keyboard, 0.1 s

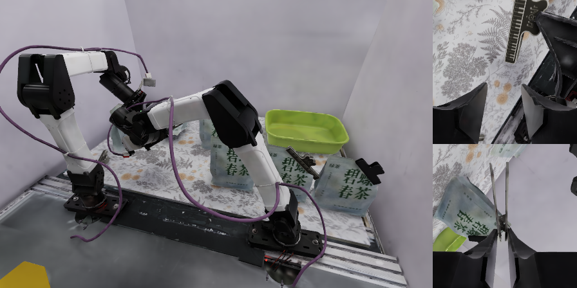R -183 395 668, 2 50 87, -50 -75 44, 12. L -280 384 700, 68 73 -6, 31 -36 -88, 47. Camera 576, 0 57 82, 100 1 0

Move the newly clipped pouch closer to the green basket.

R> d1 w1 x12 L> a20 r11 w4 i2 q9 j2
